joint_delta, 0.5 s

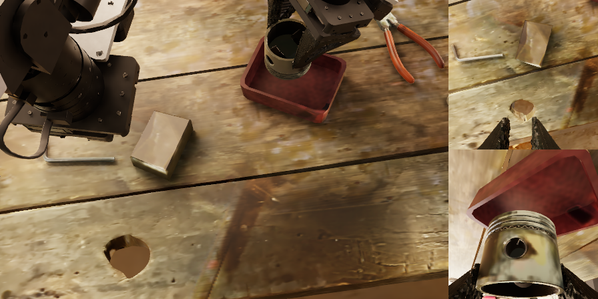R joints 16 141 132 -77 -28 88, 448 -92 86, -8 47 -88, -95 -31 -8, 55. L joints -32 106 102 -73 -3 -13, 339 110 182, 21 -7 -98, -33 -94 0, 19. Camera -2 6 761, 44 0 -90, -17 -98 -8

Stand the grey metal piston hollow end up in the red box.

R499519502489499500460 L500500500500500500501
